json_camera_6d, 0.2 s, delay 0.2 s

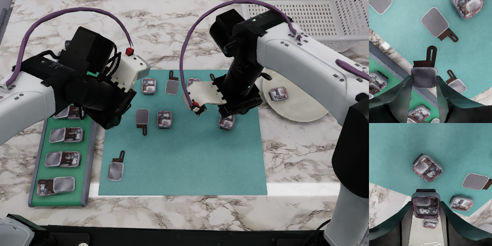R 124 -42 698, -16 50 85, -46 -80 39, 38. L -164 -20 676, 26 9 96, 74 62 -26, 34. Camera 704, 1 -40 -92
{"right": {"position": [0.124, -0.042, 0.698], "rotation": [-0.875, 0.326, -0.358, -0.456, -0.802, 0.386], "gripper": 0.038}, "left": {"position": [-0.164, -0.020, 0.676], "rotation": [0.618, -0.780, -0.098, 0.742, 0.620, -0.257], "gripper": 0.034}}

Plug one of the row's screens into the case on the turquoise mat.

{"right": {"position": [0.060, -0.023, 0.692], "rotation": [-0.741, 0.481, -0.468, -0.652, -0.684, 0.328], "gripper": 0.028}, "left": {"position": [-0.195, -0.041, 0.667], "rotation": [0.633, -0.755, -0.169, 0.704, 0.653, -0.281], "gripper": 0.023}}
